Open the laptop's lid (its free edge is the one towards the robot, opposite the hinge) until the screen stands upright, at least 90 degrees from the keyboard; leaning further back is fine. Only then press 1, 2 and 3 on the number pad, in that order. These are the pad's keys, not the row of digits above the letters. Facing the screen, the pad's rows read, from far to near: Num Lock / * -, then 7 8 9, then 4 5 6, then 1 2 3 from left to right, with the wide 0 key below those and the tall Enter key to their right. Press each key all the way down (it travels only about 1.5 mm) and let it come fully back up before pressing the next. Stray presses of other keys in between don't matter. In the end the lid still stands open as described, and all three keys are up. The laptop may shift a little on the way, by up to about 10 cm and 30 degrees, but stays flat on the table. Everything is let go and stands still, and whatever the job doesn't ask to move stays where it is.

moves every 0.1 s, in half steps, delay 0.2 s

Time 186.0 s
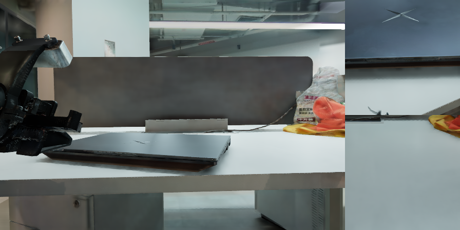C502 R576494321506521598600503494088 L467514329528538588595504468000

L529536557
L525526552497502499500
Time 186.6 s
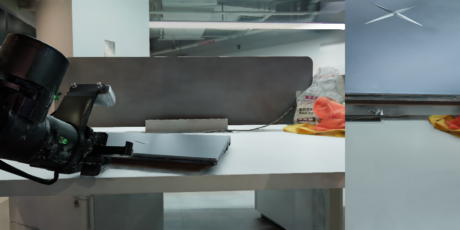C502 R576494321506521598600503494088 L474522345529539588595499469000

L504500514
L506492517
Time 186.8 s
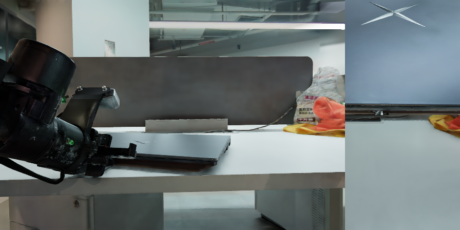C502 R576494321506521598600503494088 L474523345529540587595500469000

L506478522504502500500
L507462525510502498500
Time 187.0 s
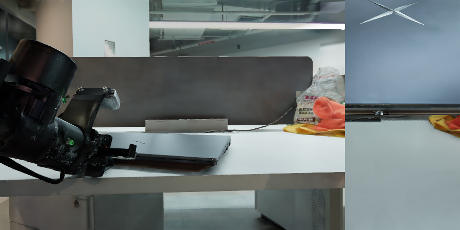C502 R576494321506521598600503494088 L474523345529542586595500469000

L509440529517500494500
L512420534525500488500
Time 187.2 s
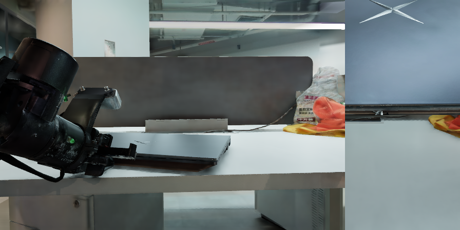C502 R576494321506521598600503494088 L474523346529543586594501467000

L512398534534498484500
L513376536541496479500
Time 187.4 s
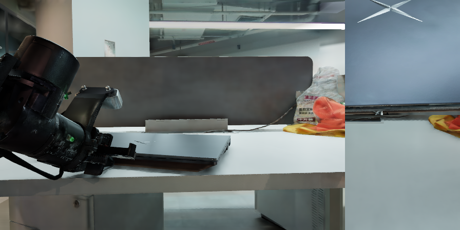C502 R576494321506521598600503494088 L474523345529545585594503466000

L513368536544496477500
L512374534542496476500
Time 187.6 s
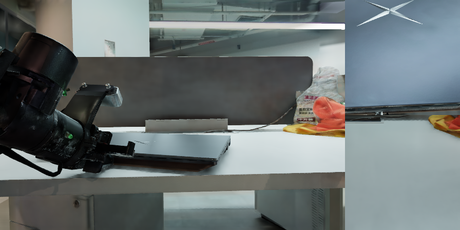C502 R576494321506521598600503494088 L474520346530542586594504466000

L508426521534496479500
L503476507526496485500
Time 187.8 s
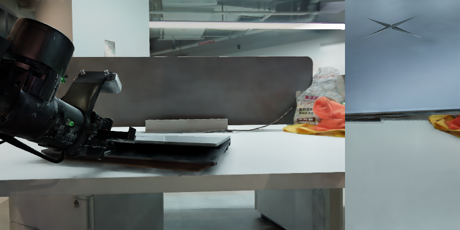C502 R576494321506521598600503494088 L475513348531534589594503466000

L504500509519498489500
L504514514512500492500
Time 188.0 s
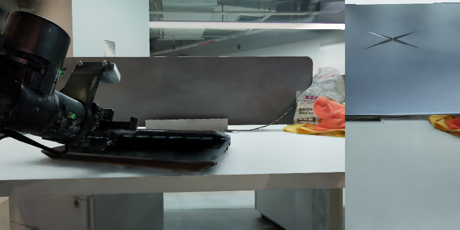C502 R576494321506521598600503494088 L475512349531527591595501468000

L509514524505502497500
L513508532
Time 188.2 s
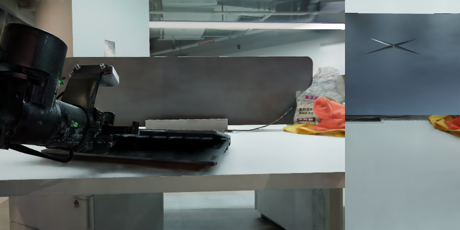C502 R576494321506521598600503494088 L476513350530522593595500469000

L512474525506502499500
L507448514513502499500
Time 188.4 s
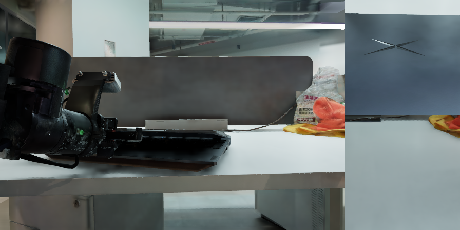C502 R576494321506521598600503494088 L477514353530521593595499469000

L509408518512502497500
L513374532514502493500
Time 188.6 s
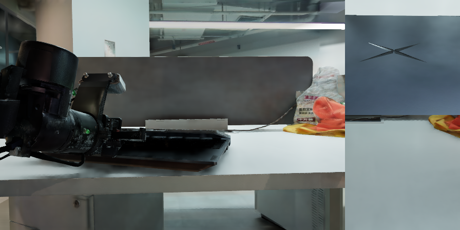C502 R576494321506521598600503494088 L477514354530523592595501469000

L519358549514502493500
L521366559511504495500
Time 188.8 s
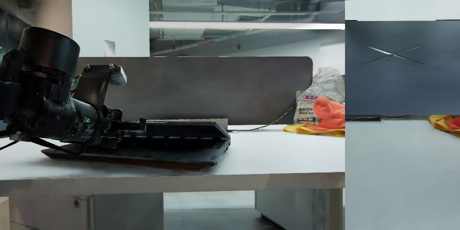C502 R576494321506521598600503494088 L478505356531521593595501469000

L527374571509504496500
L530366583514504491500
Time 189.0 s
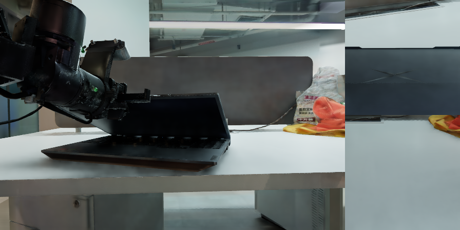C502 R576494321506521598600503494088 L479497361531523592595502468000

L535368594517506490500
L536378600518506491500
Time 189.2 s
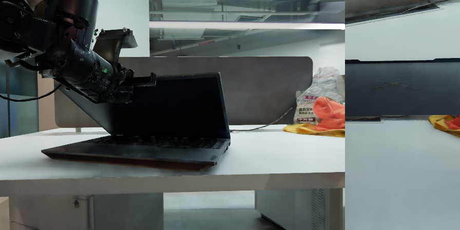C502 R576494321506521598600503494088 L482489368531524592595501468000

L538400608516506492500
L539420610513506494500
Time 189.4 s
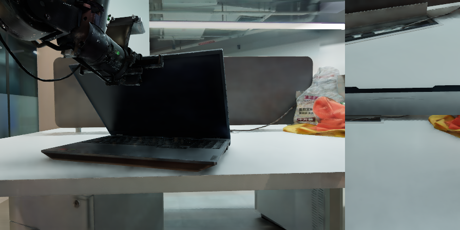C502 R576494321506521598600503494088 L485480378533521592594500466000

L538440613511506495500
L538454615510506498500
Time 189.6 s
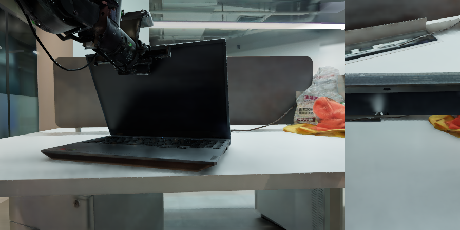C502 R576494321506521598600503494088 L489474388534518592594500465000

L538472615510504498500
L538486613510504498500
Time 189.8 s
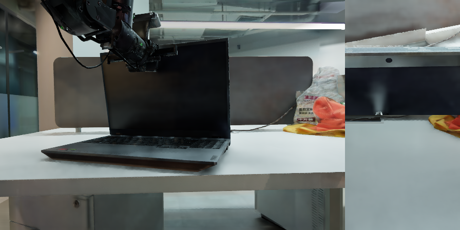C502 R576494321506521598600503494088 L493472399536517592593499464000

L528500584506504499500
L518508558
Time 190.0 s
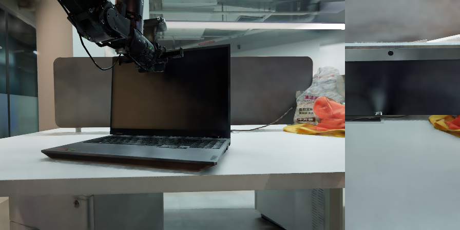C502 R576494321506521598600503494088 L497470411536514592593499464000

L508512503492504506500
L500520462483504510500
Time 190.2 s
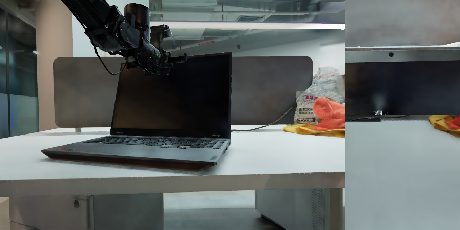C502 R576494321506521598600503494088 L499471417537513592593499463000

L503536417466506516500
L512538390458506520500
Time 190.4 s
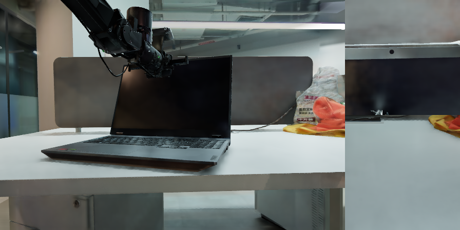C502 R576494321506521598600503494088 L498475415537519591593500463000

L521548380453506522500
L522560382449506524500
